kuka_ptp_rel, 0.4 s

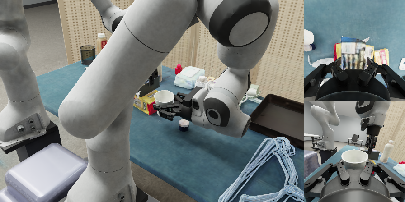R joints 114 -35 -138 -144 51 109 147, 350 -134 124, -7 99 -9, 98 8 15, 65. L joints -34 6 9 -141 -2 146 111, 430 43 120, -1 0 -100, -1 100 0, 85. Camera -321 -693 653, 63 58 -52, 68 -74 1

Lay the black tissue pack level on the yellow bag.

R: PTP_REL {A1 1.89, A2 -4.91, A3 7.03, A4 2.92, A5 9.41, A6 0.74, A7 -7.85}
R: GRIP(64.6)
L: PTP_REL {A1 1.68, A2 -7.81, A3 0.57, A4 0.55, A5 1.96, A6 -8.26, A7 0.67}
L: GRIP(85.0)
